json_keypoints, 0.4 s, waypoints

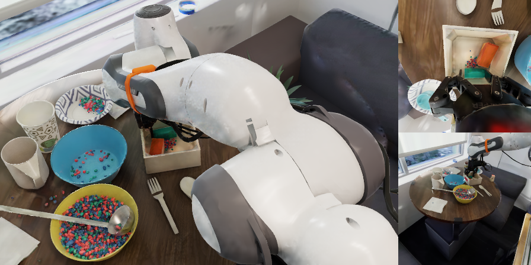R 722 -173 30, 0 0 -100, 44 90 0, 68. Camera 130 184 787, 53 -41 -74, -63 -78 -2
{"arm": {"points": [722.2, -173.5, 149.7, 702.9, -212.6, 29.6, 741.5, -133.3, 29.9]}}

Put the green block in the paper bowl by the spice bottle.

{"arm": {"points": [723.2, -174.4, 147.1, 712.8, -195.7, 27.0, 733.5, -152.0, 27.2]}}
